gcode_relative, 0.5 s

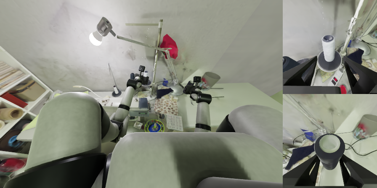R 585 -348 239, 90 -14 -42, -16 -99 0, 50. L 679 38 276, 83 -41 -38, -44 -90 -1, 77. Base. Camera 64 62 695, 70 0 -72, 0 -100 0

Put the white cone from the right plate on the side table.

T1 G91 G1 X3.2 Y2.3 Z6.8 A-0.1 B-0.7 C0.6 S7.4
T2 G91 G1 X0.4 Y0.1 Z0.8 A0.0 B-0.2 C0.0 S75.6
